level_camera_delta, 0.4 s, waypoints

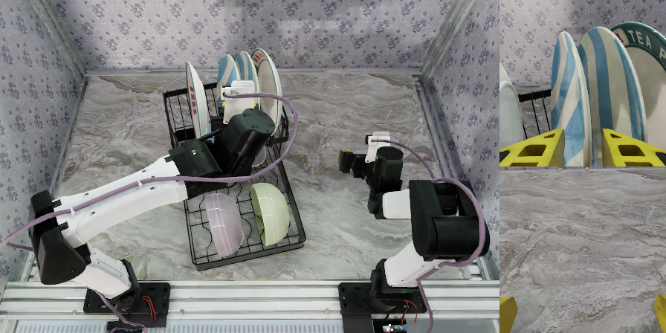R 312 876 563, 0 45 89, 100 1 -1, 93. L -26 597 499, 2 27 96, 100 2 -2, 21. Camera 947, -1 86 51, 100 1 0

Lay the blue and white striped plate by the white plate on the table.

R500500500 L504509499498503501501
